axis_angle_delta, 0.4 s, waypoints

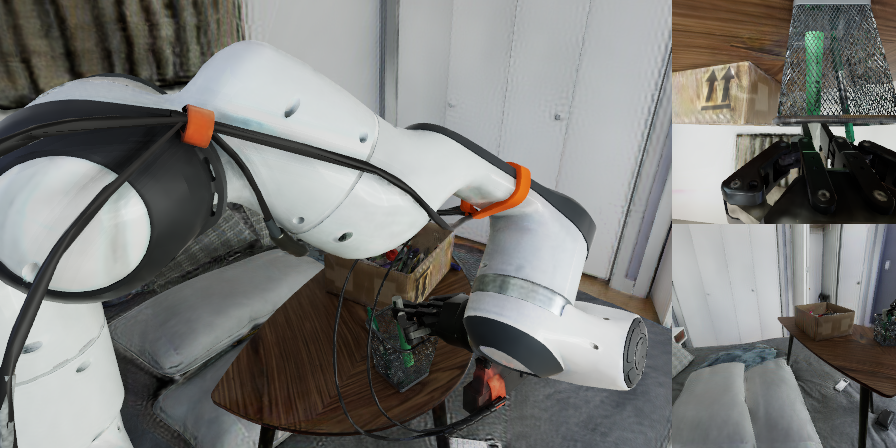R 470 -80 121, 28 86 -42, -95 31 -1, 17. Camera -56 -337 581, 72 53 -46, 58 -81 -3

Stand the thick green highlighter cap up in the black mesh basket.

position: 0.6 -0.1 -0.6; rotation: -0.99 -0.07 -0.09 0.8; gripper: 2.8
